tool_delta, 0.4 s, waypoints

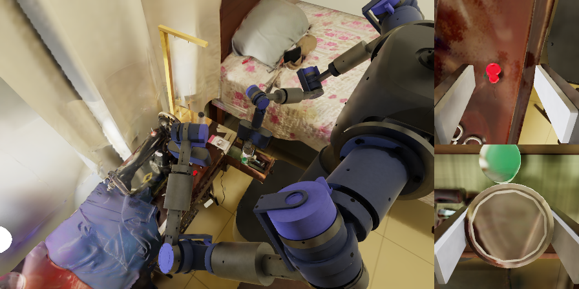R 166 953 601, -8 99 -14, -85 1 53, 54. L -83 835 461, 12 98 18, 94 -5 -34, 46. Camera 1071, 1 83 56, 100 -1 0

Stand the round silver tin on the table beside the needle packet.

R514518416500501501490 L500500500500500500501
